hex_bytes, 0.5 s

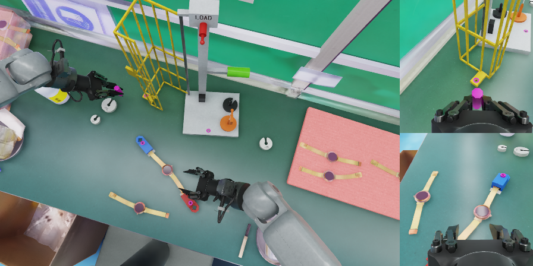R -55 944 67, -71 67 20, 27 -1 96, 55. L -271 897 365, 63 77 13, 20 0 -98, 17. Camera 997, 0 97 24, 100 0 0

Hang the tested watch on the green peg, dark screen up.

8498C885092E77B6E95FB800800800800800800FFF
